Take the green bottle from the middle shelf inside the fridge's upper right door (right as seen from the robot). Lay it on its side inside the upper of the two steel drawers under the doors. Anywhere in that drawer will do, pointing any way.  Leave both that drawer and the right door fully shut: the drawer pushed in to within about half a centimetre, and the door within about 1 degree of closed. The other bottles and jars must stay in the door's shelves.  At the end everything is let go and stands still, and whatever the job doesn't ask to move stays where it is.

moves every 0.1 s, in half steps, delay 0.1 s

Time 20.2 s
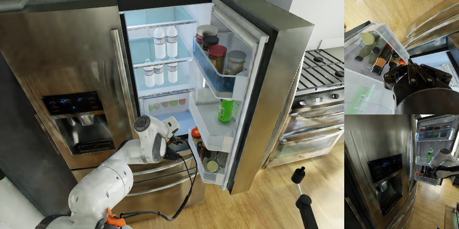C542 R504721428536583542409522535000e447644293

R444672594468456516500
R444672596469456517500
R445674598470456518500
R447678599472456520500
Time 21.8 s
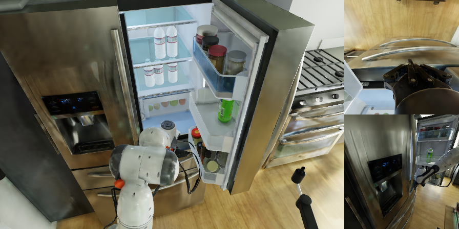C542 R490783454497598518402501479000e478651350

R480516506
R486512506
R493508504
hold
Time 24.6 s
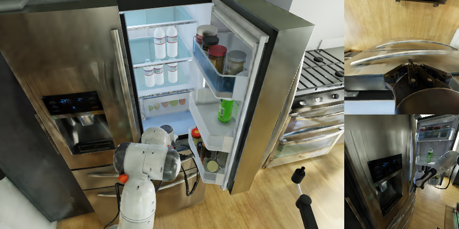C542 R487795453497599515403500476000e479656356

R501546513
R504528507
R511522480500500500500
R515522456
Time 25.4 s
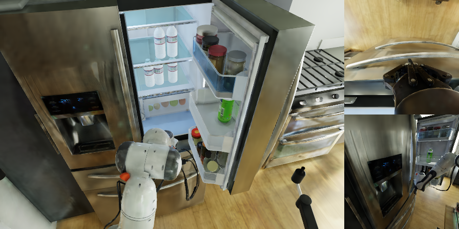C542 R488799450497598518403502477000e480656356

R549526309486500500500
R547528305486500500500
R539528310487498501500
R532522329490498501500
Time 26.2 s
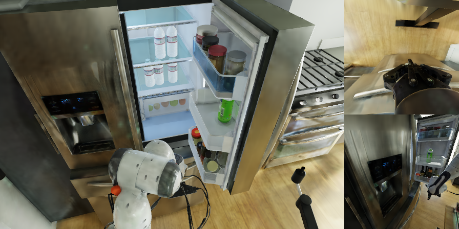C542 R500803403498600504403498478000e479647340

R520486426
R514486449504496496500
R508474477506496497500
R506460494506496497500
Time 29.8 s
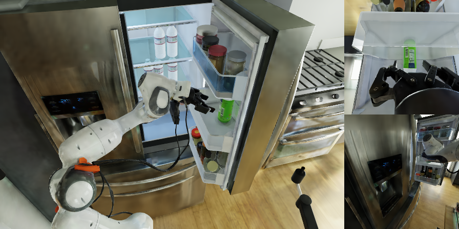C542 R546668440585551515481502598088e424655333

R513494535504492501500
R513494532504492501500
R513496532504492501500
R513496532504492501500
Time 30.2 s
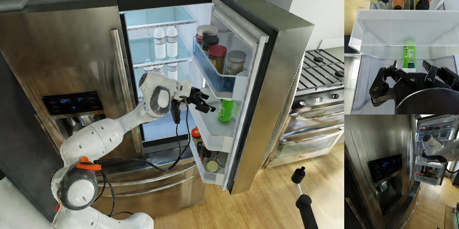C542 R546668442585551516481502598088e425654334

R513498527503494503500
R511498517
R507498510
R501498504
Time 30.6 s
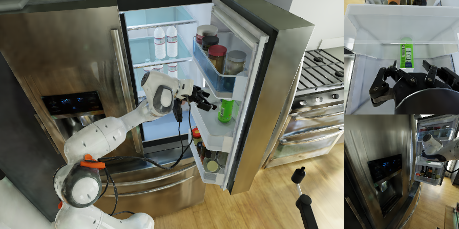C542 R548667445584551519478500598088e428653335

hold
R496502499
R497502497
R499502496
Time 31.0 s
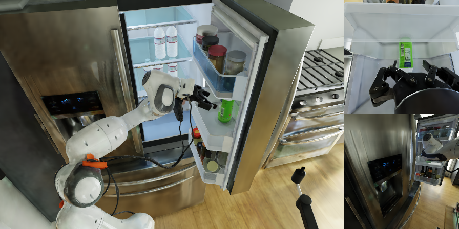C542 R548667446583552520478499597088e429653335

R499500496
R500500494
R500500494
R500500494
R500500494
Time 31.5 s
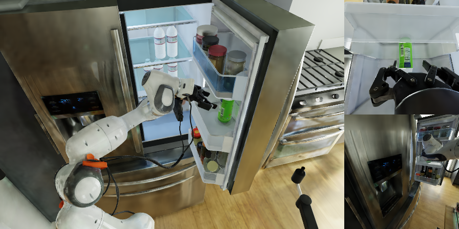C542 R548667446583552519477500597088e429653335

R500500494
R500500494
R500500494
R500500494
R500500494
R499500496
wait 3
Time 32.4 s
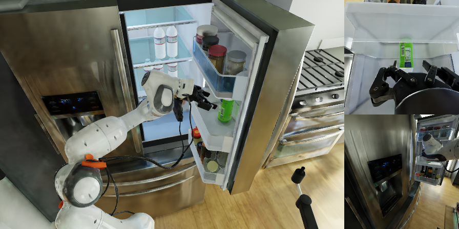C542 R548667445584551519478501597088e428653335

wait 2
R484500496
R470496493
R429488483
R394482476
R366492468499496504500
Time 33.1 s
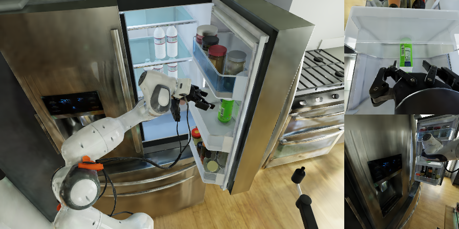C542 R543666444584551519477501597088e425654332

R354506462499490507500
R370546455496478513500
R392580452492466520500
R419624448487454527500
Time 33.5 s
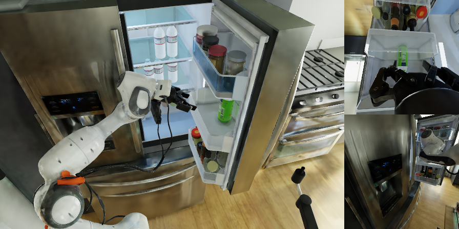C542 R522666440581554524471502596088e417656320

R436652454486442531500
R446672463483436534500
R446684475480432534500
R445688490477430531488
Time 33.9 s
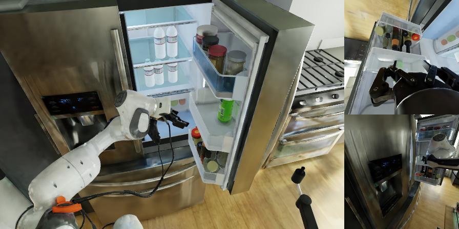C542 R512685431564567538447503584088e419654301

R445690504475430528488
R446692514472430526472
R449690523469430526481
R451690530466430523463
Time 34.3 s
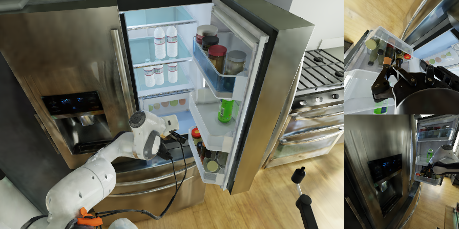C542 R505712428540580545421505561071e433648293

R452690537466430520473
R453690544466430520463
R455692545465432519473
R458692548466434517464
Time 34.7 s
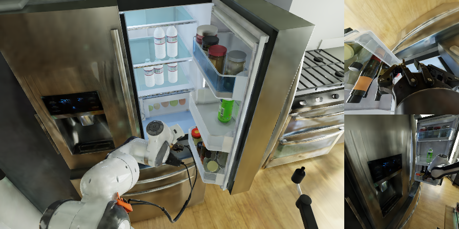C542 R500738429518591539405506530033e450642302

R459690552466434514473
R463680557470440513481
R465672558473446510490
R471650555479458507500
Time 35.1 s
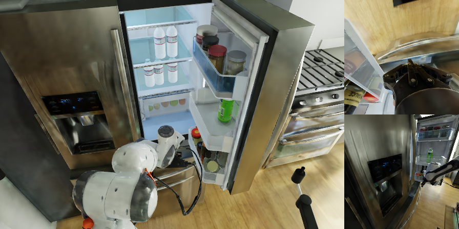C542 R495764432502597525400503497001e464641321

R475632551483466503500
R483600542487474501500
R486574534490480499500
R490548527496486499500
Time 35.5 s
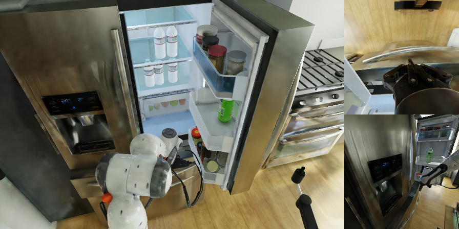C542 R492781436497599516402500482000e472645337

R492530523499492499500
R493520518499494499500
R493516516
R493516513
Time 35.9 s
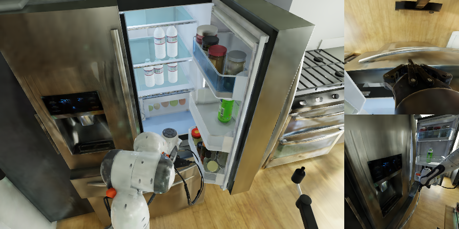C542 R492783437496599514402499479000e474646341

R492516511
R492516509
R496512507
R499508504
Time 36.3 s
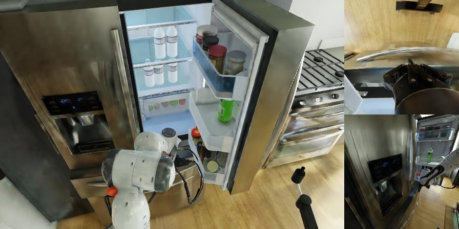C542 R491785438496599513403500476000e475647342

hold
hold
R500496500
R499496499
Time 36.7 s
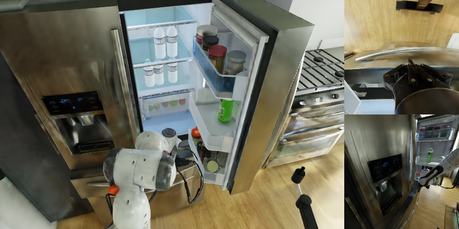C542 R491786439496599513403500476000e475648344

R499496499
R499496499
R499496499
R500496497
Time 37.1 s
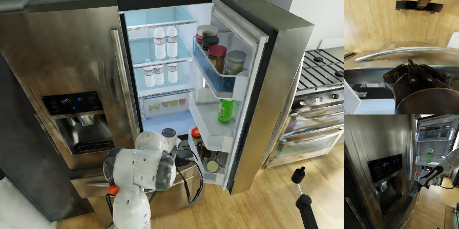C542 R491786439496599513403500477000e475648344

R500496497
R500496497
R500496497
R500496497
R500496497
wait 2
R499500496
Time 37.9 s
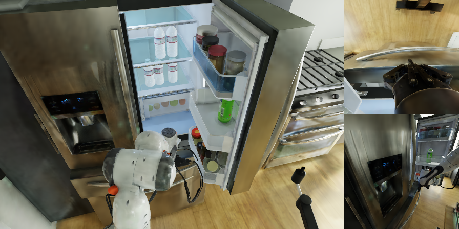C542 R491785439497599514403500477000e475648343

R499502496
R499502496
R499512496
R497522497
R499546501
R499568507
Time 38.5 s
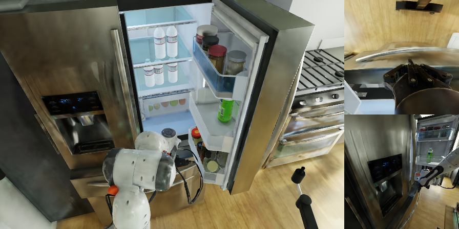C542 R491786439497599513403500477000e475648344

R499586510
R499596513
R500586514
R501572516
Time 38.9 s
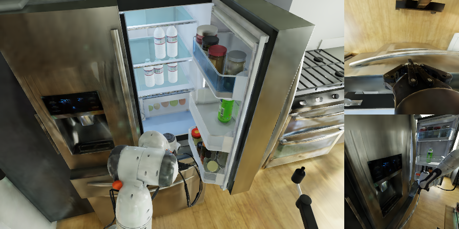C542 R490795438497599513403500477000e477651349

R504548518
R504530516
R509526506
R510522499
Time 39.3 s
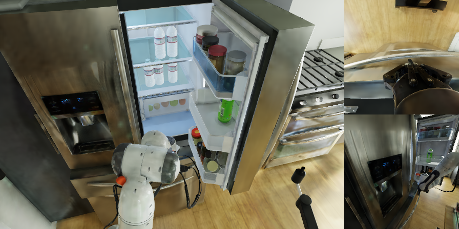C542 R490800439497599514403500477000e478653353

R511522483
R515522467
R522522441496500499500
R529522414493500499500
R535522382489500500500
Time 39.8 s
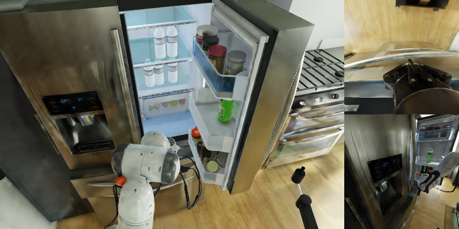C542 R490800438497599516403501477000e478653352

R542522358486500500500
R545524341486500500500
R545524333484500501500
R545524330486500503500
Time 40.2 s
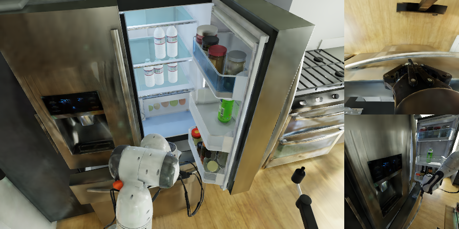C542 R493800427499599514403502477000e478650347

R545524333486500503500
R542524339487500501500
R539522344487500501500
R532522363489500503500
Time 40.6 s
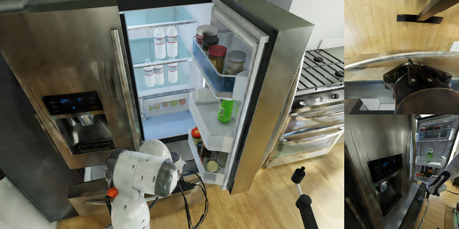C542 R498800409500600510403502477000e476646339

R528520378490500501500
R522520404492498503500
R518520425494498503500
R511520446494500503500
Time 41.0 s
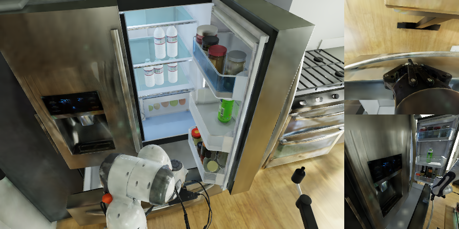C542 R501800396500600507403502477000e475644333

R508520460
R507520467
R506520469
R506520469
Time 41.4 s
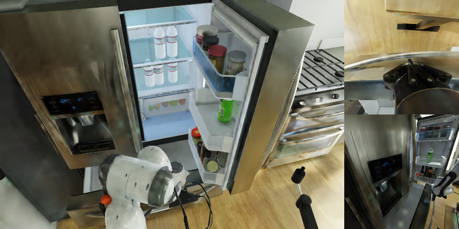C542 R502800394500600506403502477000e474643331

R506520469
R506520469
R506520469
R507504470
R506488472
R506442475
R504398479
R506352500504508501514
R504320521511516497507
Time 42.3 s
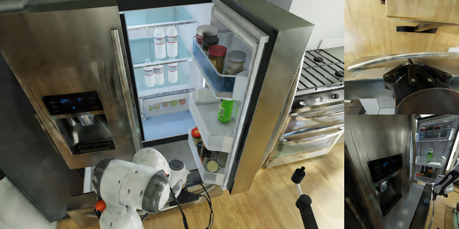C542 R502794392500600504402500478002e469641325

R502308544521536493517
R499306558530552490509
R493312566534560489525
R493318569534564489516
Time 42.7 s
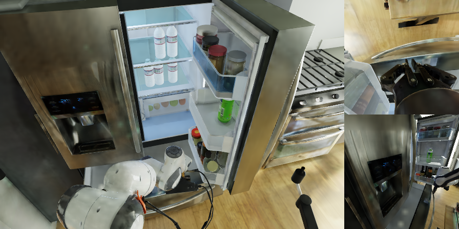C542 R505768398507599513400507497020e454641304

R496322569532566490528
R502324569532568490521
R506326571532568490526
R509328571531568489517
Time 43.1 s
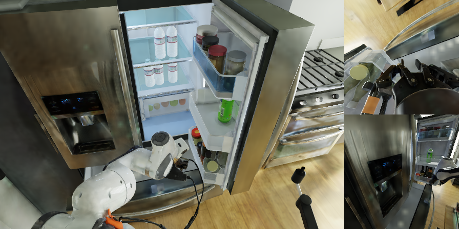C542 R504741409521594527406512532047e441645291

R513328569531566486528
R517328568528566483522
R523328565528564480524
R526328565528562477515
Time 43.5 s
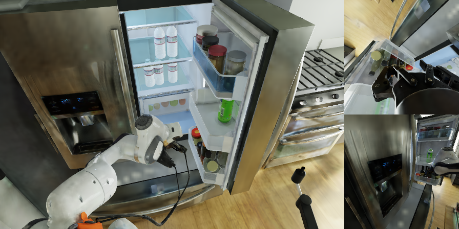C542 R506715419539586534424509564076e430650291

R533328561530560473508
R536328558528558469500
R543328551528556463500
R550326546527554459500
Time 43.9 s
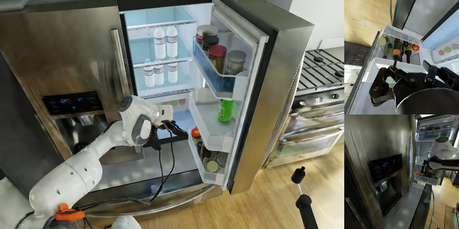C542 R510689427562572533448505585088e419654299

R558348544522548460500
R567370544518542465500
R582414545511532475500
R596448548508522483500
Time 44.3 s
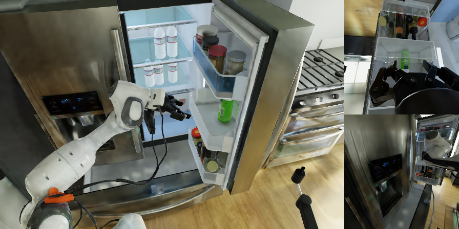C542 R518667433582552524471502596088e412659313

R610482551504514493500
R619502559
R615514563
R609516566501496504500
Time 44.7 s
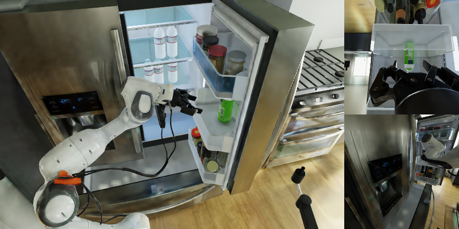C542 R533665436588545516481502598088e414659326

R584510558503494506500
R560504551503492506500
R534494542504492504500
R516490535504494504500
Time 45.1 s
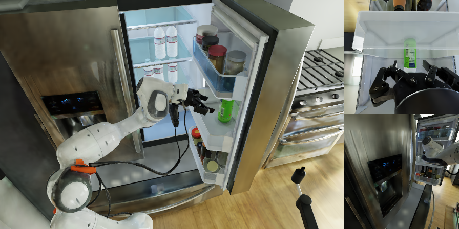C542 R545668440587546516481502598088e421656333

R509488531503494503500
R507490527503496503500
R510490524
R511490523
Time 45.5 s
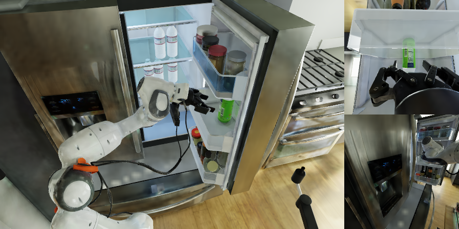C542 R546668442587546517480501598088e423656334

R511492520
R509496514
R506498508
R501500504
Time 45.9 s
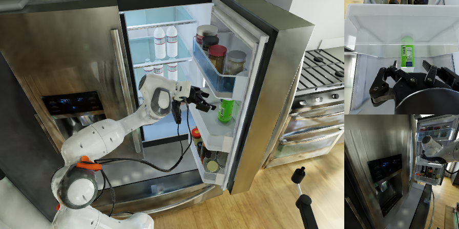C542 R547667444587547518479500598088e425655335

hold
hold
R497500497
R497500497
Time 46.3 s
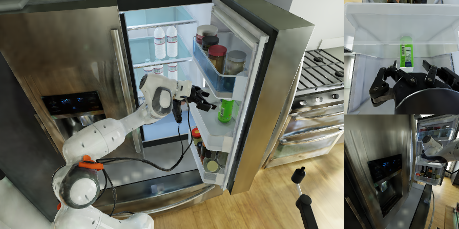C542 R547667445586547519479500598088e426654335

R499500496
R499500496
R499500496
R499500496
R499500496
R499500496
R499500496
R499500496
R500500494
R500502494
R501502496
R501502496
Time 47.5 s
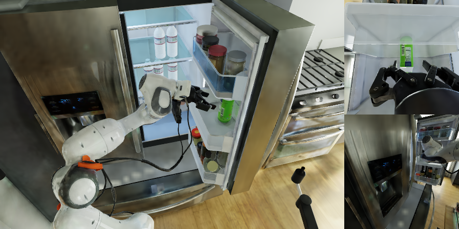C542 R547667445586547519478500598088e426654335

hold
hold
hold
hold
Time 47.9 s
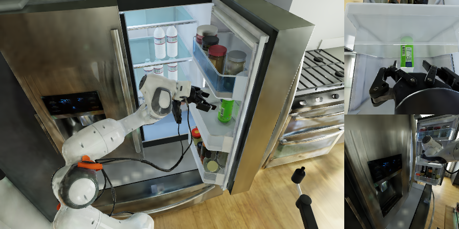C542 R547667444587547518479500598088e426655335

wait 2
R506502503
R513506504
R533512510
R552516515
R572520524
R585522531
R586514535
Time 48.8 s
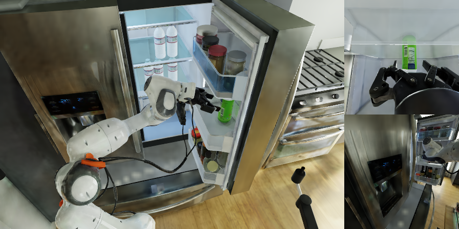C542 R554670444587546517480501598088e428655338

R584506538503496503500
R564496538503494503500
R547492535503494503500
R523488531503494503500
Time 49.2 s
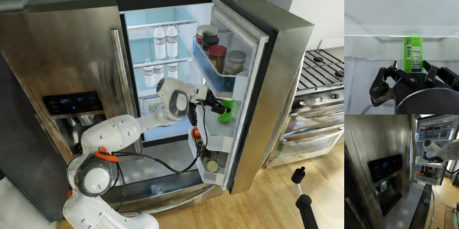C542 R565673445587546516481502598088e434654344

R509488525503494503500
R503488523504494501500
R501490521504496501500
R503492520503496503460
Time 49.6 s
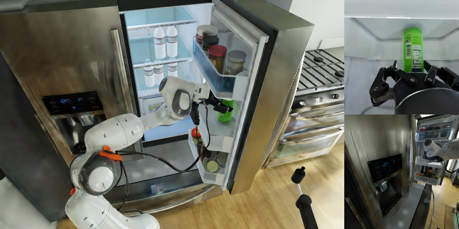C542 R567672446587546517480502598088e437653344

R503492520503496503460
R503492520503496503460
R506492514503498503460
R509496506501500501460
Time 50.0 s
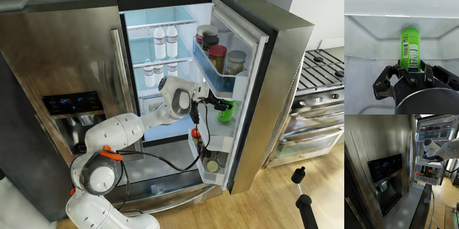C542 R566672448587547518479501598063e438653344

R506498503501500501460
R503498503501500501460
R499498501503500500460
R497498500501502499460
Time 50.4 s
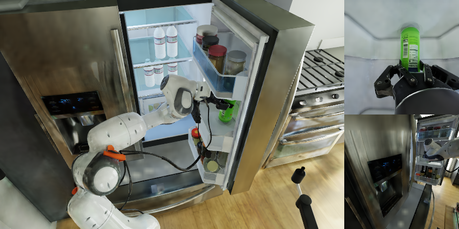C542 R567671449586548519478501598058e440652344

R496498501
R496498501
R497498500
R497498500
R490492496501502496490
